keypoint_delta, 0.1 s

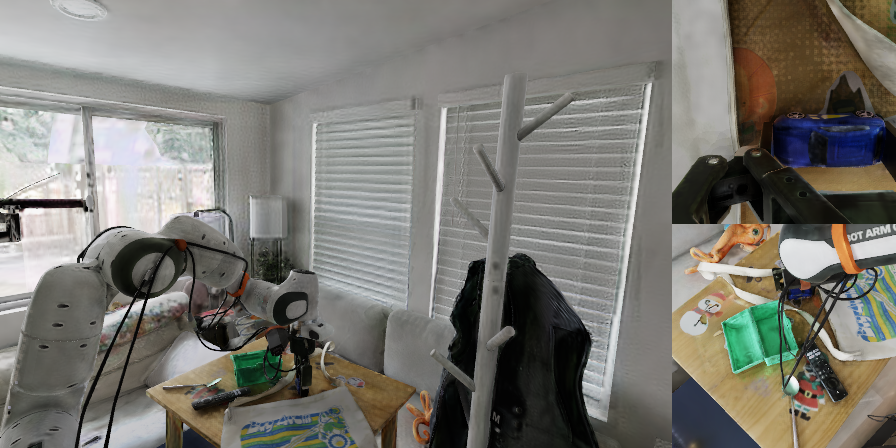R -82 611 987, 0 100 0, -27 0 96, 68. Camera 618, 0 13 99, 100 -3 0

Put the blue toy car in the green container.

R500459500490499539510499462
